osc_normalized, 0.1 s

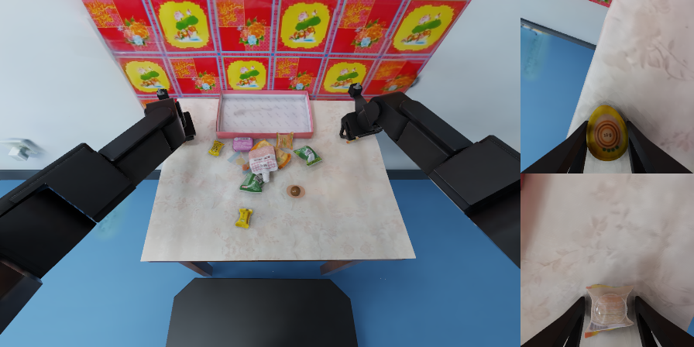R 673 -253 17, 33 11 -94, 32 -95 0, 49. L 641 253 14, 32 13 -94, 36 -93 -1, 37. Base. Camera 221 23 557, 49 -1 -87, 1 -100 2

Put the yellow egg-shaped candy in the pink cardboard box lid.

[-0.007, 0.001, 0.002, -0.004, 0.012, -0.001, -0.01, -0.018, -0.001, 0.015, -0.009, 0.026, 0.018, 1.00, 0.000, 0.000, 0.000]
